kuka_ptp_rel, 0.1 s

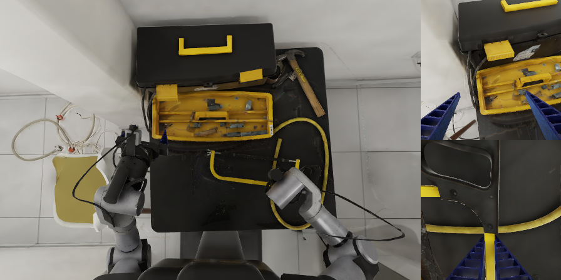R joints -16 -43 31 -117 -36 98 52, 244 -245 59, -2 -14 -99, -99 12 1, 16. L joints -8 10 6 -138 15 83 92, 441 214 267, 81 -14 -57, -17 -99 -1, 103. Camera 307 -31 1200, 10 4 -99, 0 -100 -4

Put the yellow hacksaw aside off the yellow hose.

R: PTP_REL {A1 -2.38, A2 0.79, A3 2.94, A4 0.17, A5 0.19, A6 0.31, A7 2.00}
R: GRIP(0.0)
